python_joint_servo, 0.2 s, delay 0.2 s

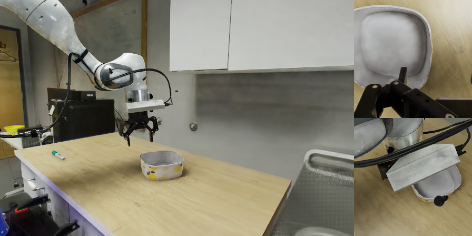R joints -24 -7 8 -139 0 137 -81, 472 -139 135, 8 -4 -100, -90 43 -8, 84. Camera -37 -728 361, 77 62 -15, 63 -78 3
arm.servo_j([-0.418, -0.131, 0.135, -2.430, -0.002, 2.390, -1.410])
arm.gripper.move(0.084)

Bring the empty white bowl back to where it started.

finish()
